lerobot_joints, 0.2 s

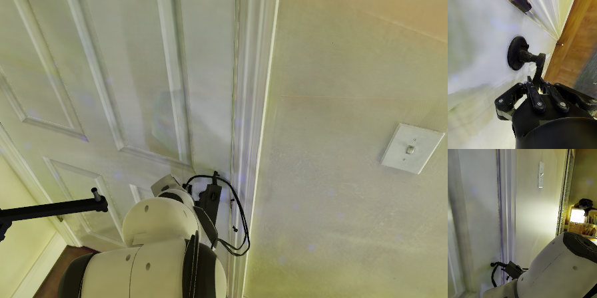R joints 43 52 -9 -105 -31 189 -45, 567 454 -45, 42 29 -86, -78 -36 -51, 19. Camera 146 2 991, 50 37 -78, 60 -80 0
{"j1.pos": 43.0, "j2.pos": 51.9, "j3.pos": -9.2, "j4.pos": -105.0, "j5.pos": -30.9, "j6.pos": 188.9, "j7.pos": -44.8, "grip.pos": 23}

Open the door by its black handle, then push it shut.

{"j1.pos": 43.7, "j2.pos": 56.1, "j3.pos": -10.9, "j4.pos": -101.5, "j5.pos": -32.6, "j6.pos": 184.0, "j7.pos": -48.4, "grip.pos": 0}
